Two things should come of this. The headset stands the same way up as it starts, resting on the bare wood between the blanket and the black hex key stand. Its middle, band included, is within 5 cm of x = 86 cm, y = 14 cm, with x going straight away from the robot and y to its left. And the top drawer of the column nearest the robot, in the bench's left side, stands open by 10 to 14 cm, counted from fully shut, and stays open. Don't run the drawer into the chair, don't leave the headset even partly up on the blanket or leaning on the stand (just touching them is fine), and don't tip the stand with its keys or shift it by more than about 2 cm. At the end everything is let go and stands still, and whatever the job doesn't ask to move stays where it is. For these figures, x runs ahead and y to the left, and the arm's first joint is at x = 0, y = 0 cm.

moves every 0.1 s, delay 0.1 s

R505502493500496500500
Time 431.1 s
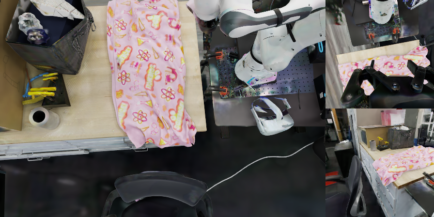C577 R551755378519598503489505401088e657682375

R509504485500492500500
R518508471500484499500
R526510460500477499500
R534512449499471499500
R539513444499468499500
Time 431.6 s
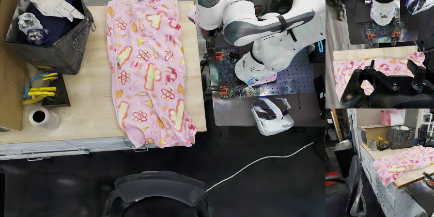C577 R554758371520598506504505400088e659683378

R543514442499466499500
R544515442499465499500
R544515443499464499500
R543516444499464498500
R543517446499464498500
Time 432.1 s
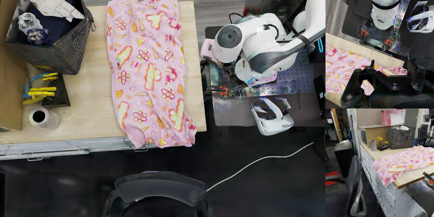C577 R568764348518597514545505411088e665687387

R543518448499465498500
R543521450499465499500
R544522452499465499500
R547525454499464499500
R550526456500464499500
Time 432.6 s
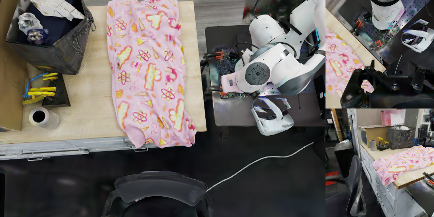C577 R585770329512597521579503439088e663688396

R554528460501464498500
R556530463501465498500
R560532467502465498500
R563534470502465498500
R569536475503464498500
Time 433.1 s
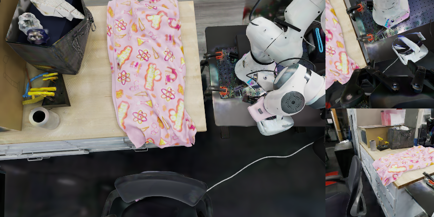C577 R607780315502597526598503479088e658687402

R573538479504464498500
R576540485504465498500
R578540488504467498500
R572536490504471497500
R566531490504474497500
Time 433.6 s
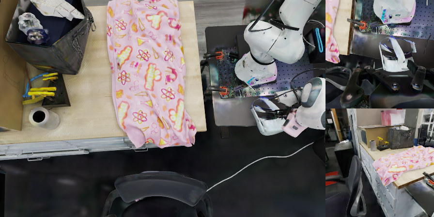C577 R633794310489595528597504523088e651683401

R551523491504480496500
R540517491504486496500
R525509492503492496500
R515504493502495497500
R507501493501497498500
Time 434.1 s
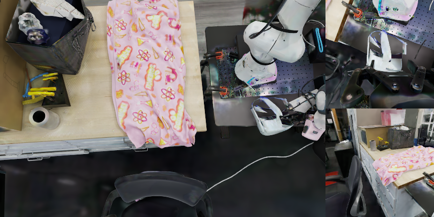C577 R649802309485594529590502543088e647679394

R503500494
R502499494
R501499494
R500499495
R500500496
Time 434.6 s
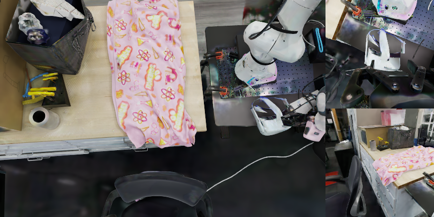C577 R650802308485594529590500544088e646678392

R499500498
R499500499
hold
hold
hold
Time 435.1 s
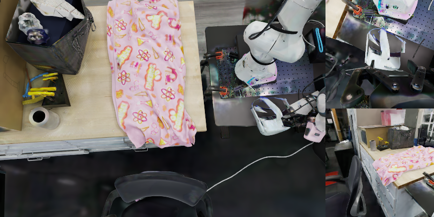C577 R650802307485594529589500545088e646678390

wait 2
R498513501500499500494
R496526502500499500494
R494537504500498500489
R493542507501498500494
R494534507
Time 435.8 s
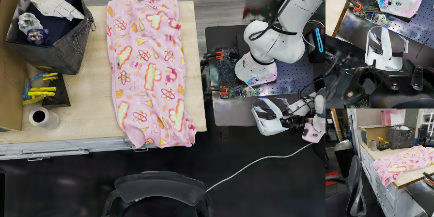C577 R650808307484595528588501547078e646678387

R496530507501500500496
R497526505500502500495
R498524505
R498519506
R498516506500502501495
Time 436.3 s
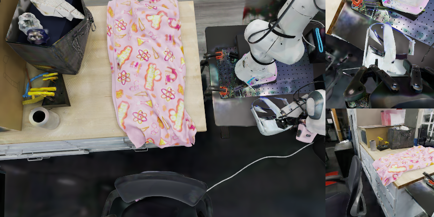C577 R649817308484595528587500549071e643676378

R497514505500502501495
R497514505
R497515506500503501500
R497515506500503501500
R497515507500503501500
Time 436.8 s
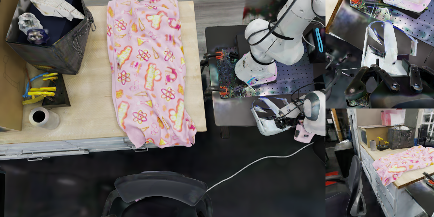C577 R649821308484595528587500550066e641675373

R497511506500503501460
R497508506500503501460
R497506505500503501460
R497505505500503502460
R497504505500503502460
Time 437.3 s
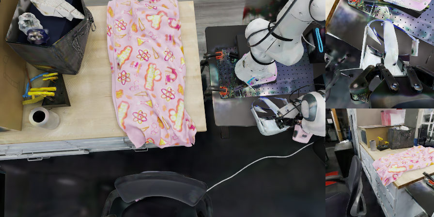C577 R649823308485595529587499549040e639675370

R497504505499503502463
R497504505500503502463
R497504505500503502463
R497504505500503502490
R497504505500503502490
R497504505500503502490
R497504505500503502490
R497504505500503502490
R497504505500503502490
R497504505500503502490
R497504505500503502490
R497504505500503502490
R497504505500503502490
R497504505500503501490
R497504505
R497504505
R497504505
R497504505
R497504505
R497504505
R493484505
R489464504
R486444504
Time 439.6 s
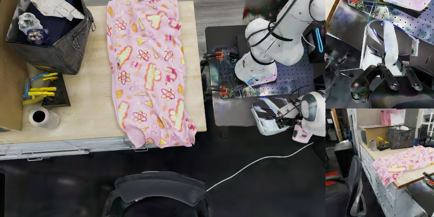C577 R648823309485594530588499548038e639675372

R486428500
R493439497496498501490
R500455497495497500490
R505473500496497499490
R507483503498498498490
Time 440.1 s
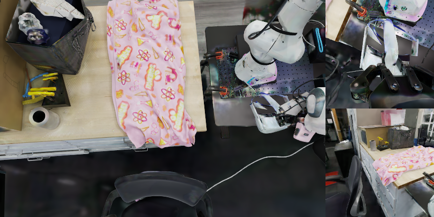C577 R642808309483594530589502546038e645677387

R506488503500499497490
R506490504500499497490
R505491502
R504493501
R502495500
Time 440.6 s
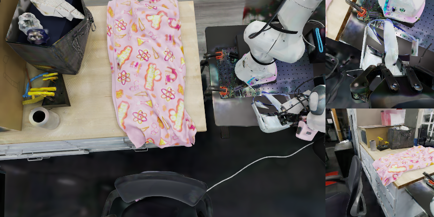C577 R644805309484594529588500547038e646679391

R501498500
hold
hold
R499502500
R499502500
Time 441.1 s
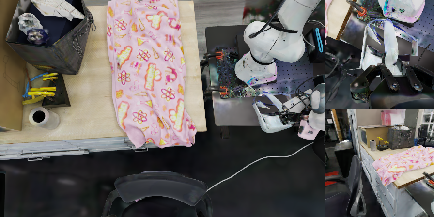C577 R644804310484595528588501548038e647679394

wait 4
R488500501500499499490
R476500502500498500490
R454498506500496500490
R435496508500494501490
R417495510499492502490
R407494510498491503490
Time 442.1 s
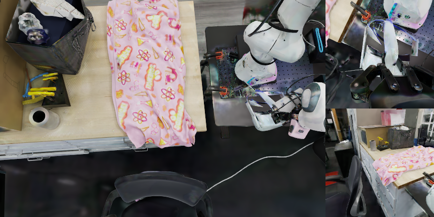C577 R633804312486594530587497550038e646679394

R403495510497490503490
R403495510497489503490
R403495510498488503490
R404495509498488503490
R404496507498488502490
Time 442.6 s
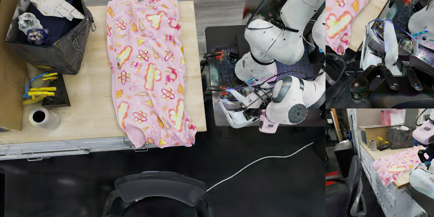C577 R599803316482594527580498559038e647680395

R404497505499488502490
R405499503499487501490
R406502501500487501490
R406503498500487500490
R405503494500486500490
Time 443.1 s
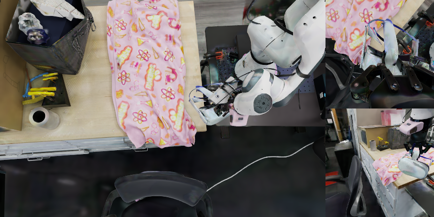C577 R565802321476594523572501570038e643677385

R404503491500486499490
R403505489500486499490
R402506488500485499490
R401507487500485499490
R400507486500485499490
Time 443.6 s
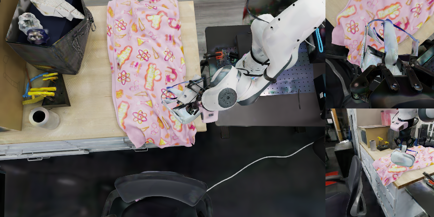C577 R532802322473594520560500580038e624673372

R400507485499485500490
R399507484499484500490
R399507484499484501490
R398507484499484501490
R398507484499484501490
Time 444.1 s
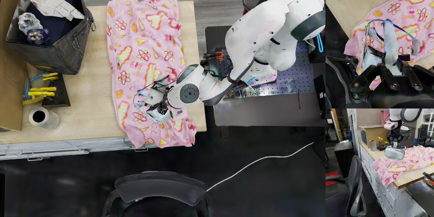C577 R498803323472595516547499588038e599676365

R397506484499484501490
R397506483498484502490
R397506482498484501490
R398506481498484501490
R400508480498485500490
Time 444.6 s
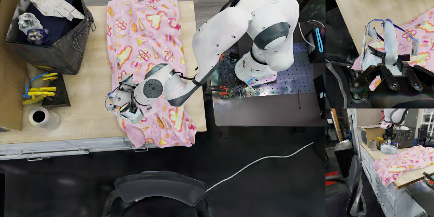C577 R464804324469594512531498595038e576686362

R402509479498486500490
R408516479497487499490
R413521478497488500490
R424531479496491500490
R433538480496493500490
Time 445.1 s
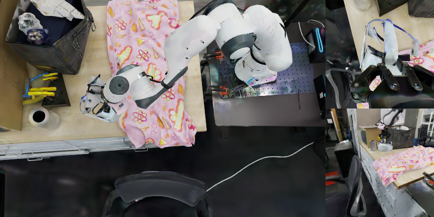C577 R433809325468594508516497599038e556704361

R442544480496494500490
R448546481496495500490
R459543481496496500490
R468538481496497500490
R478530481496498501490
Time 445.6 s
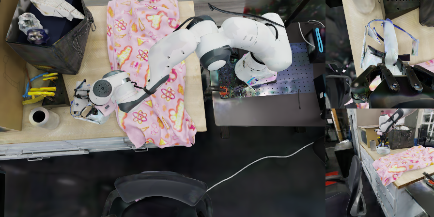C577 R416825325468595507510496599038e543726360

R486525480496499501490
R493520481496499500490
R497516481496499500490
R500512481496499499490
R501511481497500499490
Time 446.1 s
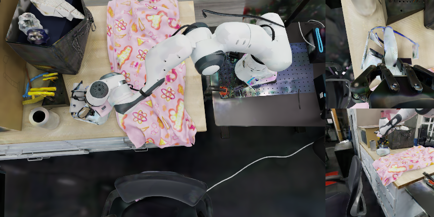C577 R411830325467594506509497600038e541736359

R502510481497500499490
R502509481497500499490
R503509481496500499490
R503508483496500499490
R503507486496501499490
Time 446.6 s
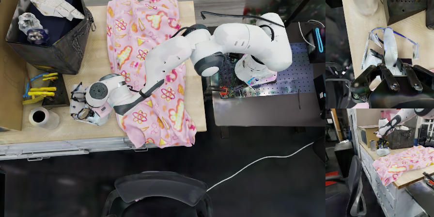C577 R411831323467594505508497600038e540738359

R504505488497501499490
R504505492
R504505496
R504504499
R504504501
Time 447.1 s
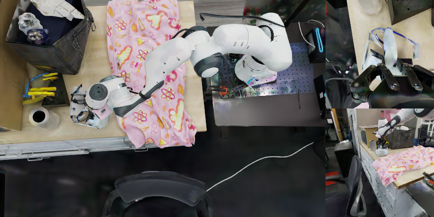C577 R411832320467595502508501600038e540739358

R503504502
R503504503
R503503503
R503503504
R503503504
